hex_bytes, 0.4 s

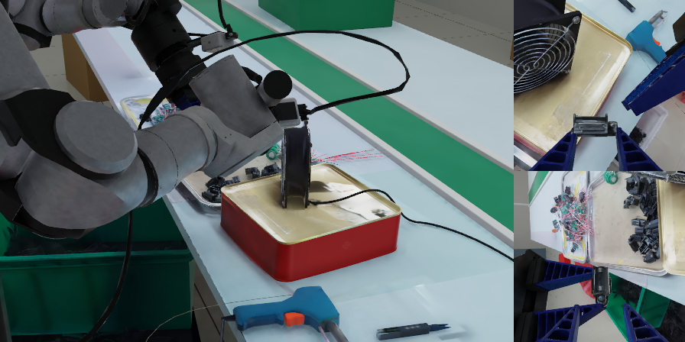R -55 417 1086, -5 42 91, 19 89 -41, 37. L -64 429 1126, 55 63 -55, -52 -26 -81, 33. Camera 603, 0 41 91, 100 0 0

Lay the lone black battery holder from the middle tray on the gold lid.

8138018CA800800800A7A800800800800800800FFF
